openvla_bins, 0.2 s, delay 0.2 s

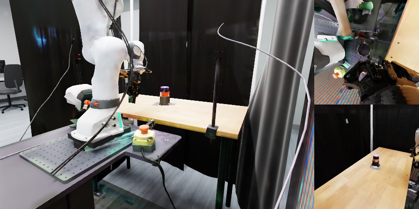R -146 -20 1051, -9 99 -5, 32 7 94, 34. Camera 339, 0 -97 -24

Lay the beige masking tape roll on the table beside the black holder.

126 142 127 128 128 128 103
